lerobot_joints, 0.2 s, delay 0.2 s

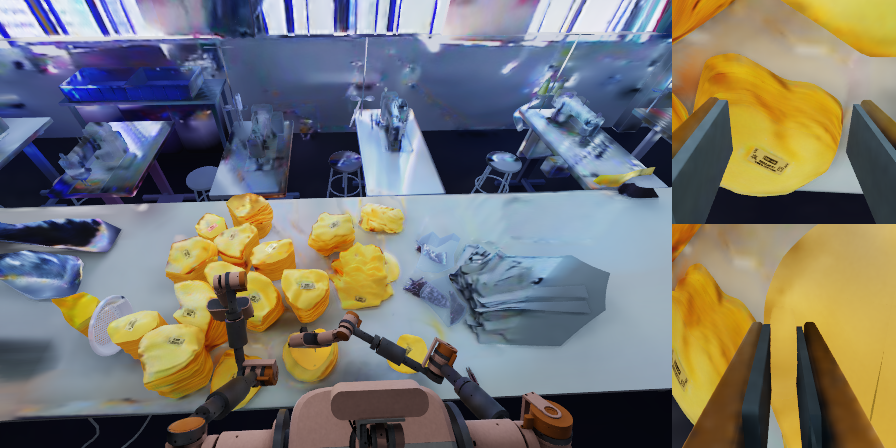R joints 143 -105 -151 -59 52 55 50, 396 229 108, 17 68 -71, 19 -73 -66, 8. L joints -122 -99 89 -109 14 141 5, 443 427 222, -2 1 -100, 4 -100 -1, 43. Camera -68 76 1349, 67 -3 -74, -4 -100 0
{"right_j1.pos": 142.6, "right_j2.pos": -105.5, "right_j3.pos": -151.4, "right_j4.pos": -58.8, "right_j5.pos": 52.1, "right_j6.pos": 55.1, "right_j7.pos": 50.3, "right_grip.pos": 11, "left_j1.pos": -121.7, "left_j2.pos": -99.2, "left_j3.pos": 89.0, "left_j4.pos": -108.9, "left_j5.pos": 14.0, "left_j6.pos": 140.8, "left_j7.pos": 4.6, "left_grip.pos": 55}

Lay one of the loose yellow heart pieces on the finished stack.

{"right_j1.pos": 142.6, "right_j2.pos": -105.5, "right_j3.pos": -151.5, "right_j4.pos": -58.8, "right_j5.pos": 52.1, "right_j6.pos": 55.0, "right_j7.pos": 50.4, "right_grip.pos": 53, "left_j1.pos": -121.7, "left_j2.pos": -99.2, "left_j3.pos": 89.0, "left_j4.pos": -108.9, "left_j5.pos": 14.0, "left_j6.pos": 140.8, "left_j7.pos": 4.6, "left_grip.pos": 54}
